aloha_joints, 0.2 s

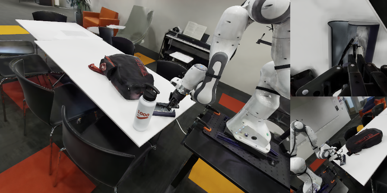R joints 28 33 -12 -156 3 199 -34, 401 76 62, 22 -6 -97, -72 66 -20, 6. Camera 176 840 624, 40 -72 -57, -76 -61 23
[0.494, 0.567, -0.213, -2.720, 0.058, 3.481, -0.587, 0.07]

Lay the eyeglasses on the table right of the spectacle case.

[0.498, 0.366, -0.228, -2.852, 0.035, 3.453, -0.593, 0.00]
